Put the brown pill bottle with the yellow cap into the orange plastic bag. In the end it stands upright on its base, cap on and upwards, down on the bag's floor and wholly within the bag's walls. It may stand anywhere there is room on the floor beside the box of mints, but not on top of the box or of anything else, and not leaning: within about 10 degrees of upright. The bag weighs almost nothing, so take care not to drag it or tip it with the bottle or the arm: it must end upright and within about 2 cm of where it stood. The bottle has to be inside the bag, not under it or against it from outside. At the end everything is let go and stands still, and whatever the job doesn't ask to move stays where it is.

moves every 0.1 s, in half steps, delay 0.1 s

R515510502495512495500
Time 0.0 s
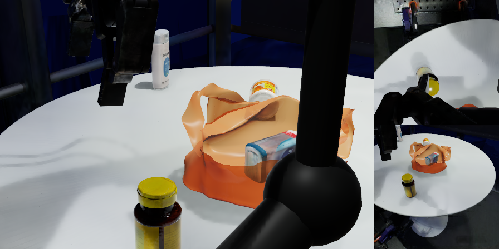C523 R479541370477597513456478587088e382457324

R530520502490524488500
R555540503481546478500
R571558501473562472500
R568566497469562471500
R557566496472556475500
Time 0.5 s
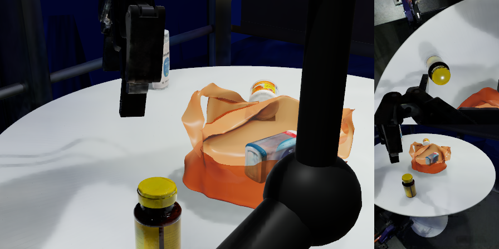C523 R487546371490599510475488596088e383456326

R540552493481538483500
R527538492487522489500
R518520489492510494500
R513506488495504495500
R509500489496504495500
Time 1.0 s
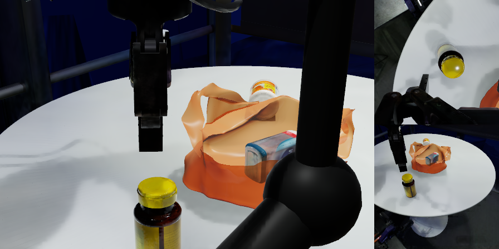C523 R493555372498600502494498600088e385455332

R508496491496502495500
R506496492496502495500
R506496492496502495500
R504498493
R501498496
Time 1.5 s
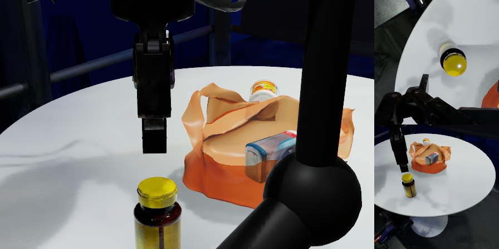C523 R494555371499600501495499600088e386455332

hold
hold
hold
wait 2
R498496499
hold
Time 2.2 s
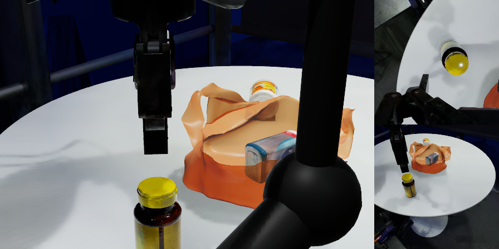C523 R494555371500600500495500600088e385455332

hold
hold
hold
hold
hold
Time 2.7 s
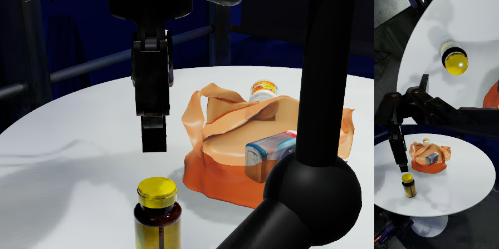C523 R494555370501600500495500600088e384455332

hold
R501526502
R501550504
R501586504
R503612503
R505618503
R509612502
